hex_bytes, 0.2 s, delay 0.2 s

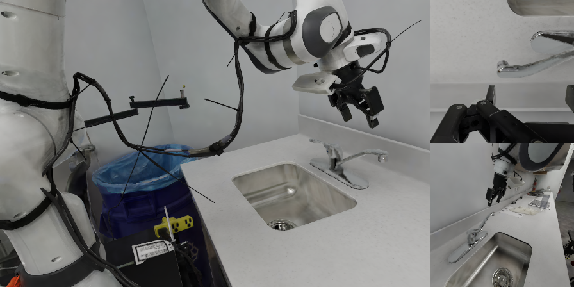R 336 218 649, 34 93 10, -26 0 96, 81. Camera 441, -5 31 95, 99 16 0

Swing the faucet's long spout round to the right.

8008008007FF7FE809000
